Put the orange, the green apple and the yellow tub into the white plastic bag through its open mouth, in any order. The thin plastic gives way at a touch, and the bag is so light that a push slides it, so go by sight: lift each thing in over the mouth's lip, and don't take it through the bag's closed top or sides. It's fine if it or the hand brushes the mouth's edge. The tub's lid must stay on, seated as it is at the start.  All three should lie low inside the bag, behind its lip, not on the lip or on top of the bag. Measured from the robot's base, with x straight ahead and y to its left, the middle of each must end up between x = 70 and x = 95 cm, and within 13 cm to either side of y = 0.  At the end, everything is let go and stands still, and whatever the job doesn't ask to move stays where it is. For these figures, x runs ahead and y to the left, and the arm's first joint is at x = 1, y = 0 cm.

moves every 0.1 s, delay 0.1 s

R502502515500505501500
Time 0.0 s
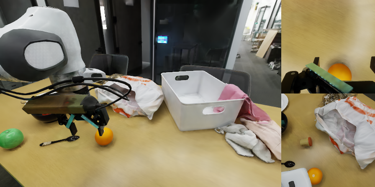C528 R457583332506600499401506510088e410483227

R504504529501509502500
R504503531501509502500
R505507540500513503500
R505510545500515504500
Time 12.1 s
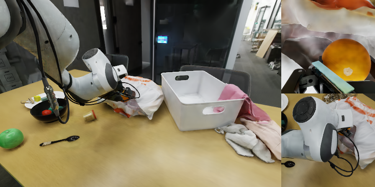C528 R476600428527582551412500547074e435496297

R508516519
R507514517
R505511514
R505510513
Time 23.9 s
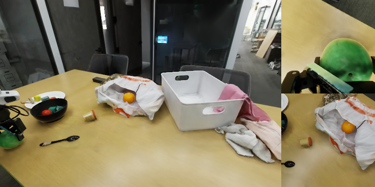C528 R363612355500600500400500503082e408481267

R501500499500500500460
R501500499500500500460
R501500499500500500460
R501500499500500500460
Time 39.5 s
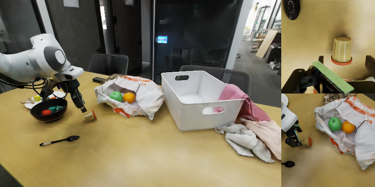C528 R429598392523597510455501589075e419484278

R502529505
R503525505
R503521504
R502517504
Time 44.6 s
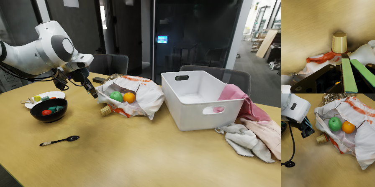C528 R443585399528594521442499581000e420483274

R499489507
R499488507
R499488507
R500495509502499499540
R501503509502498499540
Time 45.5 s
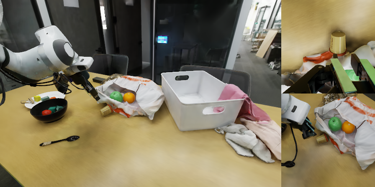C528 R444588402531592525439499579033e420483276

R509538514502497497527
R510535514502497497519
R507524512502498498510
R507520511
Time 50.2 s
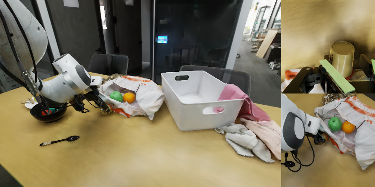C528 R450611411534589529435500576057e425491293

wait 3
R501501497
R501503495
R502505493499500501500
R502507493
R502508493
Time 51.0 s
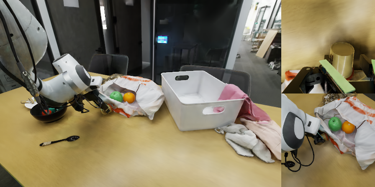C528 R450611410533590529435500576057e425492293

R501507494
R501505495
R501503496
R501502496
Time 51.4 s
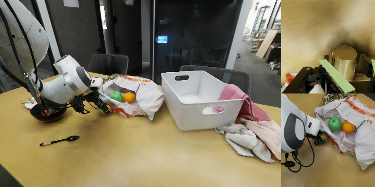C528 R450613410533590528435500576057e425492294

R501501496
R501501496
R501501496
R500500497
hold
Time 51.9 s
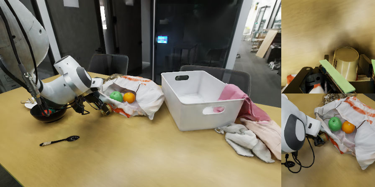C528 R450613409533590527435501576057e425492294

R499498500
R500497500
R500497500
R500498499
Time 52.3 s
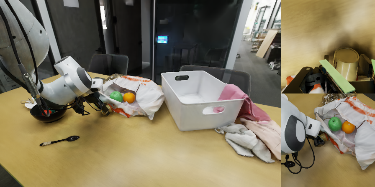C528 R450614409532590528435500576057e425492294

R500498499
hold
hold
hold
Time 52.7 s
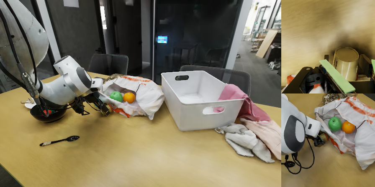C528 R450613409532590528435500576057e425492293

hold
R501500500500500499460
R501500500500500499460
R501500500500500499460
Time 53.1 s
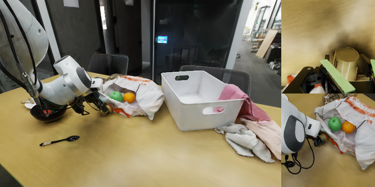C528 R450613409533590528435500576050e425491293

R501500500500501500460
R500501500500501500460
R500501500500501500461
R500501500500501500461
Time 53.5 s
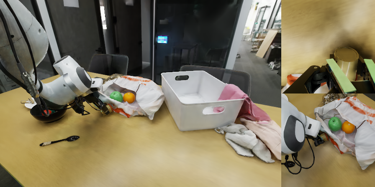C528 R450613409533590528435500576040e425491293

hold
hold
hold
hold
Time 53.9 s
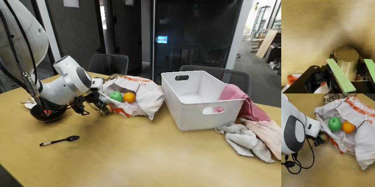C528 R450613409533590528435500576040e425491293

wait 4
R498492493
R496483486
R493465474
R492449465500499499490
R497433465501497498490
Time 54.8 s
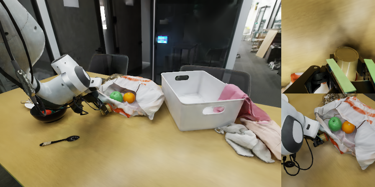C528 R450610406533590529435500576040e424489289

R501423468502495497490
R515426486503493497490
R526433503503492496490
R533454518503492497490
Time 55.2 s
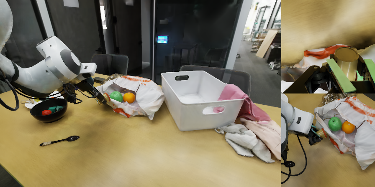C528 R451589401536587534433499574040e421483275

R536472528502493497490
R534484537502493498490
R523492533501494499490
R524502537502494500490
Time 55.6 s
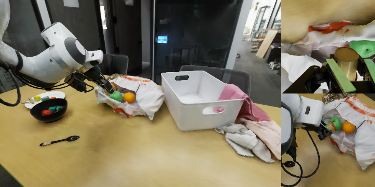C528 R462579406538584538430500571040e422483273

R526509540502493500490
R532513543503493499490
R534523538503494499490
R533531532502495499490
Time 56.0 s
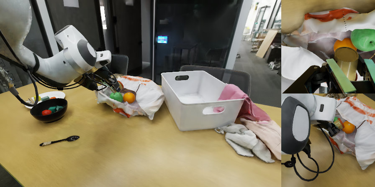C528 R468581413538583541427500568040e425485280

R531537526502495499490
R523527521501496499490
R521528517502496499490
R519527514502497499490
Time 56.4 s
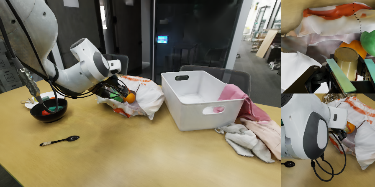C528 R476592417537583542426499567040e429490289

R518528511502497499490
R515522511
R513519511
R512516512
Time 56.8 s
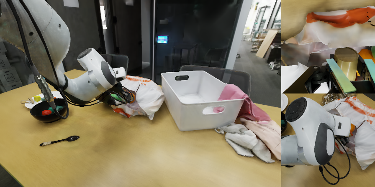C528 R480601417537583542425500566040e431493294

R511514511
R510512511
R509510511
R507506511
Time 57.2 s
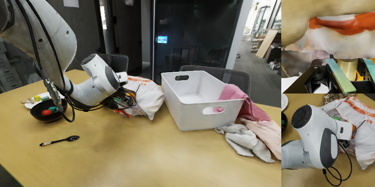C528 R482606417537583542425500566040e433495296

R506504511
R506504511
R506505511
R507506510
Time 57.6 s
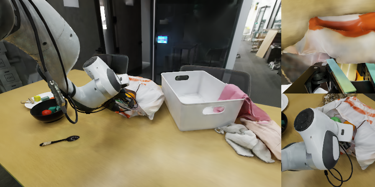C528 R483608417537583542425500566040e433496298

R506504511
R504502511
R503499511
R502498511
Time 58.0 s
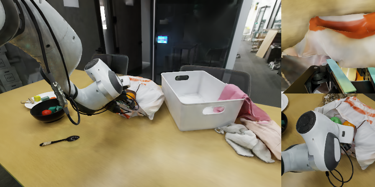C528 R484610417537583542425500566040e434497299

R503498511502499500521
R503498511502499500521
R503499509502499500521
R502500506501500500515
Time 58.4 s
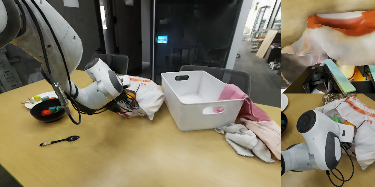C528 R484609419537582543424500565050e434497299

R502502502501500500506
R501502500
hold
hold
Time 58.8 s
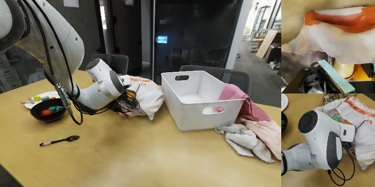C528 R485610420537582544424499565061e434498300

hold
hold
hold
hold
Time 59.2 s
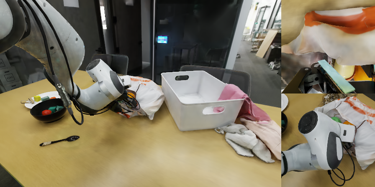C528 R485610420537582544424499565061e434498300

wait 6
R494487499
R489474499
R481457497
R475445494
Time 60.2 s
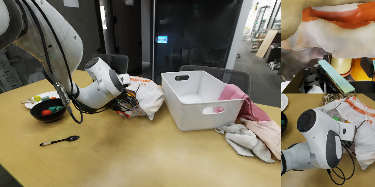C528 R484606421537581546424498565061e433497299

R469438486497501501506
R466437479496500501506
R467442472495499501520
R469448466495499501514
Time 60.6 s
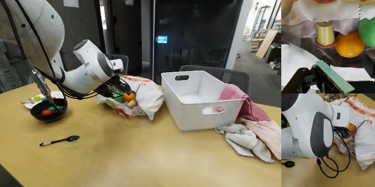C528 R477587422538580547425497566067e429490290

R473460464495499501519
R476468464495499501510
R483483471495498501507
R489495478495498502500
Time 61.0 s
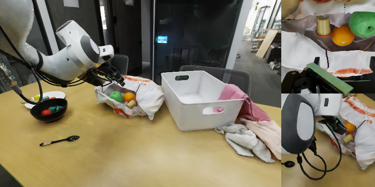C528 R470573416539580547425498566087e425485279

R493503484496498502500
R495506489496499502500
R496506491496499501500
R496504493496499501500
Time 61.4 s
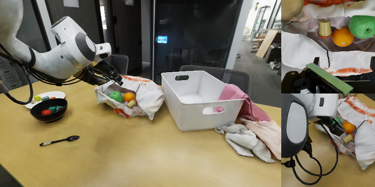C528 R469572413538580546425498566088e424483275

R496502494497499501500
R497500495
R499499496
R501499497
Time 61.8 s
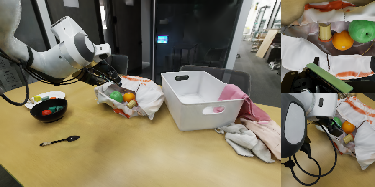C528 R467573411537582544424499565088e424483275

R502500499
hold
hold
hold
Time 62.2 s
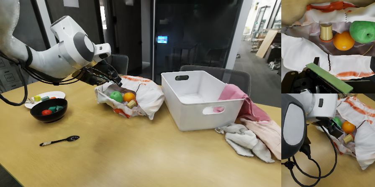C528 R468572411537582544424499565088e424483274

hold
hold
hold
hold
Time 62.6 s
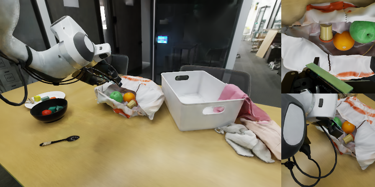C528 R468572411537582544424499565088e424483274

hold
hold
hold
hold
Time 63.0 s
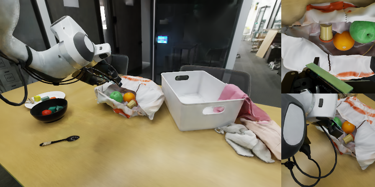C528 R468572411537582544424499565088e424483274

hold
hold
hold
hold
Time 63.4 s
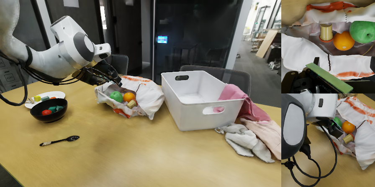C528 R468572411537582544424499565088e424483274

done
